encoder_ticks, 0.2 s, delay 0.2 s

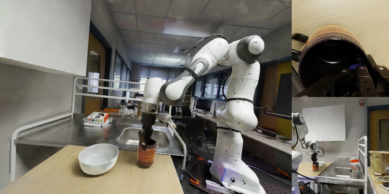R joints 16 -7 22 -146 14 142 18, 353 293 109, -2 13 -99, -14 98 13, 8. Camera 90 731 383, 54 -84 -5, -83 -54 9
2228,1974,2296,382,2210,3668,2253,8

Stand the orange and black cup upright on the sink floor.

2227,1924,2290,396,2213,3604,2251,0
